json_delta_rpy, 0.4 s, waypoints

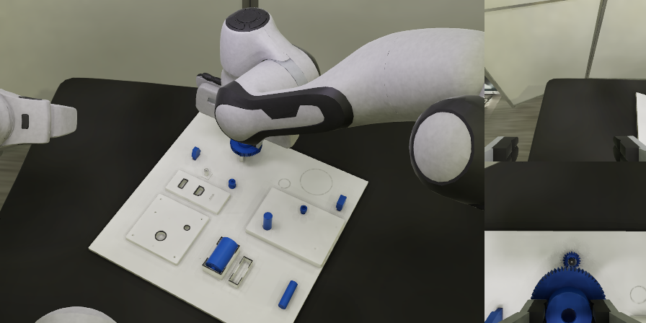R 614 122 75, 0 0 -100, -40 -91 0, 33. L 518 482 209, 71 0 -71, -1 -100 0, 76. Camera -125 64 955, 61 5 -79, 9 -100 0

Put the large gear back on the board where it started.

{"right": {"position": {"x": -39.8, "y": -126.7, "z": 0.1}, "rotation": {"roll": -0.3, "pitch": 0.2, "yaw": 0.2}, "grip": 0.20}, "left": {"position": {"x": -0.1, "y": -0.1, "z": -0.1}, "grip": 1.00}}
